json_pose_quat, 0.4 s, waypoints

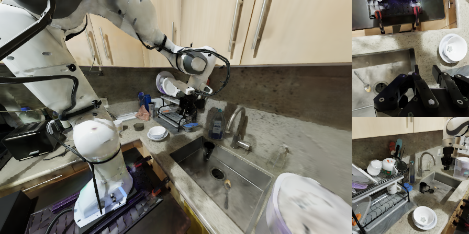R 400 -39 318, -21 25 -95, 23 95 20, 35. Camera -9 -413 561, 62 66 -42, 73 -68 1
{"arm": {"position": [0.400, -0.039, 0.318], "rotation": [0.119, -0.103, -0.981, -0.115], "gripper": 0.035}}

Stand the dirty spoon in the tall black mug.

{"arm": {"position": [0.419, -0.150, 0.193], "rotation": [0.096, -0.011, -0.992, -0.082]}}
